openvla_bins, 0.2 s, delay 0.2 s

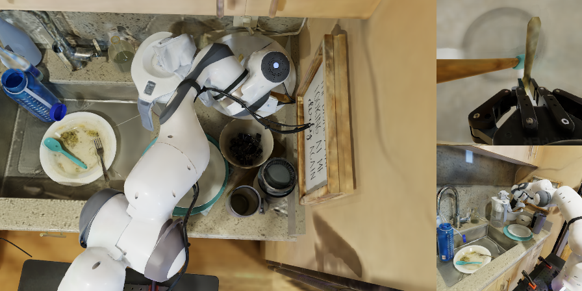R 67 -221 1126, -16 -14 98, -98 -11 -18, 17. Camera 1276, 1 -27 -96

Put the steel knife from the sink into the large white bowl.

128 128 129 128 128 128 0
